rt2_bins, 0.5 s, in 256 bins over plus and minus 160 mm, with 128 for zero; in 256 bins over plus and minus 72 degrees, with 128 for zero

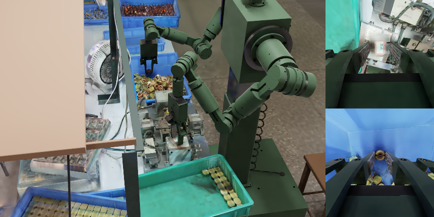R 391 -484 41, -1 -21 -98, -100 5 0, 27. L 359 228 150, -1 0 -100, 30 -95 0, 49. Camera 616 1510 1346, -12 -77 -62, -99 15 0

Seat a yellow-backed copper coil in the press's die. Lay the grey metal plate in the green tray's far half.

0 128 131 167 128 128 137 206 136 154 150 128 128 128 136
